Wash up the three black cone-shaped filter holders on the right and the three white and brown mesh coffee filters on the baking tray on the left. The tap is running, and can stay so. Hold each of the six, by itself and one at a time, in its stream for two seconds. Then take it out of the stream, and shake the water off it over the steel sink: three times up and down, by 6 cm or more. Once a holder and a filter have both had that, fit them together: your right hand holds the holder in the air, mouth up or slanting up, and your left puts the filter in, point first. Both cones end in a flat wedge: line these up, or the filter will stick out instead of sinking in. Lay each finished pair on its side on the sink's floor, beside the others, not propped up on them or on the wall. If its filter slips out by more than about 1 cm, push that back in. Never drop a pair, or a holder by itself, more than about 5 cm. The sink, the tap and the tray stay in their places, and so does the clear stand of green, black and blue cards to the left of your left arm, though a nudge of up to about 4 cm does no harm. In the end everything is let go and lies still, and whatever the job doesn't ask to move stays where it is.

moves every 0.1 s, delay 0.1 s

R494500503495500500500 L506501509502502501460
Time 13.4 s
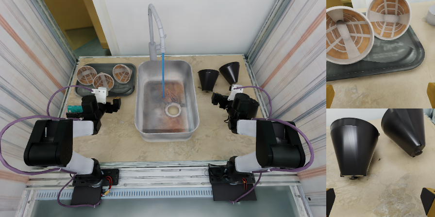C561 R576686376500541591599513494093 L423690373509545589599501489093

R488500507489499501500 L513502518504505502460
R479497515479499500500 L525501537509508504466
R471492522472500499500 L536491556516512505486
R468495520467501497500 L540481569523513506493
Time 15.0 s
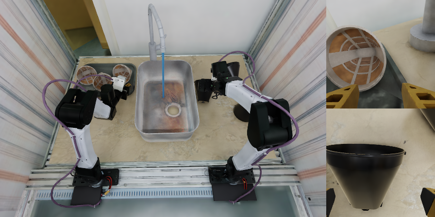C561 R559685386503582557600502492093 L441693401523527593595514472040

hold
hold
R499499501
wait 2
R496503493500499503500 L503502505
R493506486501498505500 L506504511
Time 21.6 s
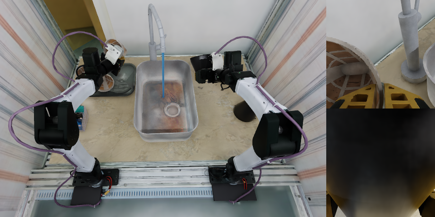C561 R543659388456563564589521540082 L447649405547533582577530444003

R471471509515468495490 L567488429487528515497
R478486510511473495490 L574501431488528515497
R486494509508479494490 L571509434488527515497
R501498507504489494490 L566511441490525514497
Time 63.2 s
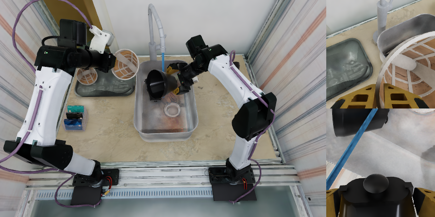C561 R501653361431572500534533412076 L447621370534570562590496456003

R463523445487478523490 L502519487489504501498
R468535455487480526490 L503515491492503501498
R478534471490485524490 L502512494494502500498
R483527483495489522490 L502510495494501500498
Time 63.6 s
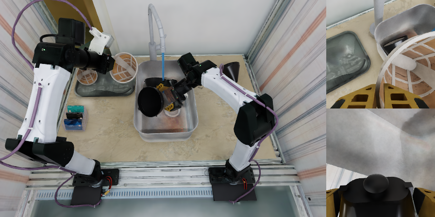C561 R492664345421557476544525414076 L447623367535574558588494454003

R486460493499492517490 L502509496495501500498
R490403496500494512490 L501507498496500500498
R493408496499496509490 L501503499
R498449489495496505490
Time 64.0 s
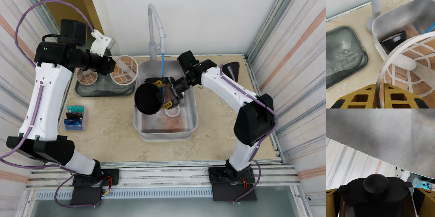C561 R487638348413544479541545421076 L447625366535576554588492454003

R505563483485497496490
R503631488484498493490
R501615493489498496490
R495561503
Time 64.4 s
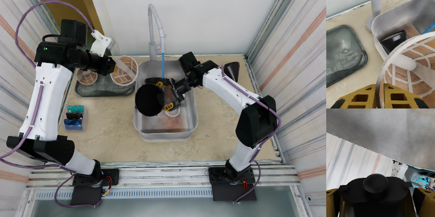C561 R491663341417546469545523414076 L447625366535576554588492454003

R490462511507498506490
R493400506506498505490
R496410501502498503490
R502455491496498499490
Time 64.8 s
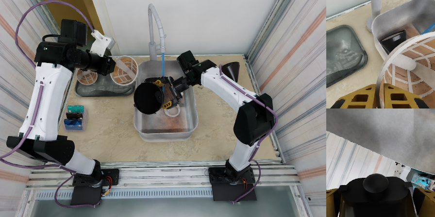C561 R487644347413543476543540419076 L447625366535576554588492454003

R507566484485498493490
R505634488484499492490
R502617493490499495490
R496561503
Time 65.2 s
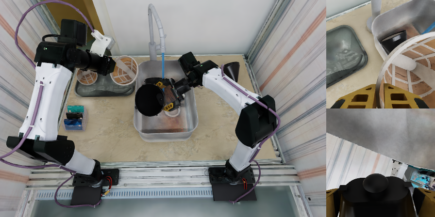C561 R491664340417546468545523414076 L447625366535576554588492454003

R490460513508499506490
R492400508506498505490
R495410502502498503490
R502455492496498499490
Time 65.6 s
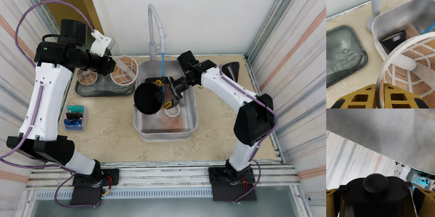C561 R487636348412541478541546421076 L447625366535576554588492454003

R507568484485499492490
R505635489484499492490
R502617494489499495490 L505490493500501500498
R495561504 L511481485500502499498
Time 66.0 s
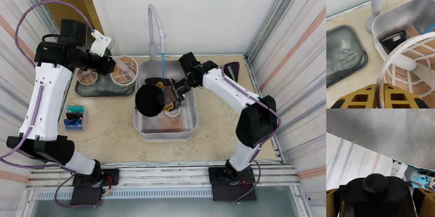C561 R491664340417546468545523414076 L447625366536576554588492454003

R488511513503497506490 L522469467498505498498
R490501508497495506490 L531464451495507498498
R489500505486492505490 L533490438489508500498
R490501500476490505490 L531520432484508503498
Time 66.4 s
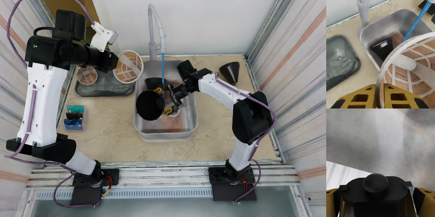C561 R487662346415543469546532417076 L458610356544571554583490445003

R494505494472491504490 L520540441481506507498
R498505489472493503490 L510534453485503508498
R502505486477496502490 L499518474493499506498
R502504489483498502490 L492510486497497505498
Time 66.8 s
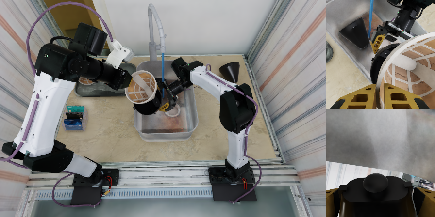C561 R484662346417534457551520417076 L468620341546581536578483439003

R502506491486499501490 L489506492499497504498
R502508494488499500490 L489504493500497504498
R502509495489499500490 L490504493500498504498
R501509496490499500490 L490504493500498504498
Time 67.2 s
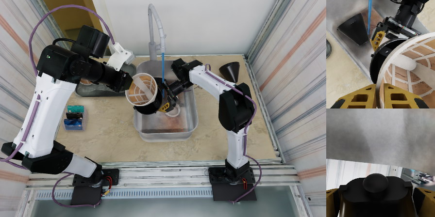C561 R485661345417531455552517416076 L467620341545582536579483441003

R501510497491500500490 L492503493500498503498
R501506498494500500490 L494502496
R501502499497500500490 L497502498
R502502499 L500502500
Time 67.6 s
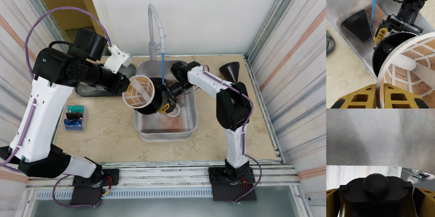C561 R485662344417528452552512416076 L465620339542582538580485442003

R501503500 L501502501
R501502501 L501501501
hold
hold
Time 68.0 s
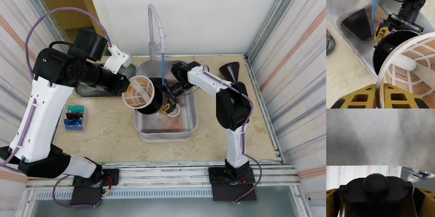C561 R485663344417527452552511416076 L465621339542583537580485442003

hold
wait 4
L503509503501501500498
L506518504502502501498
L511530509503503500498
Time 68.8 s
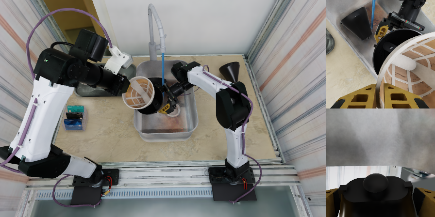C561 R485663344417527452552510415076 L465625339540585534580485442003

L515531515507503498498
L516524519510502496498
L516516521511502496498
L514508518509501496498
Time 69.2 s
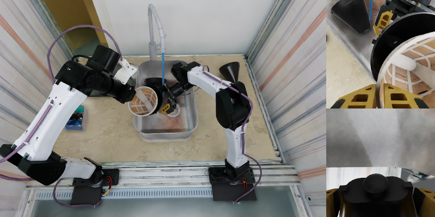C561 R485663344417528452553511416076 L467638340540586532579486441003

R499498499 L511505514508501496498
R499498499 L507500510506501497498
R499498500 L505496506506501497498
R499497500 L503492504505501498498
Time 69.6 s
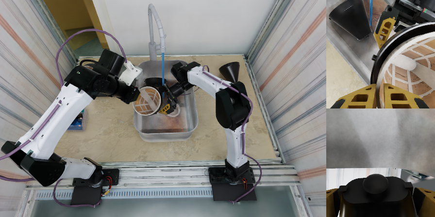C561 R485664344417529452553511416076 L470642344541584535579486440003

R499497500 L503492503505501498498
R499497499 L503493503504501498498
R499497499 L503492503504501498498
R499498500 L503493503504501498498
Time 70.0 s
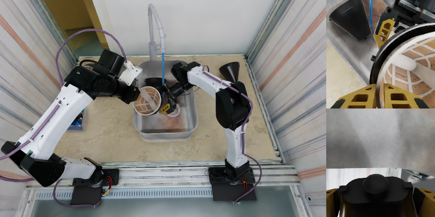C561 R485664344417528452552510415076 L470642344542584536579486440003

L502494502503501498498
L501495501
L500498500
hold
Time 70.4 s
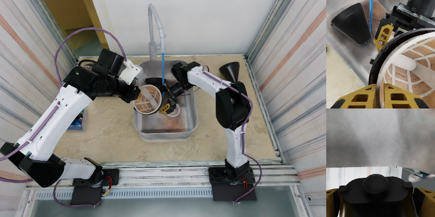C561 R485663344417528452552509415076 L471640345543582538578487439003

hold
hold
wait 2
L500500500500500500538
L500500500500500500538
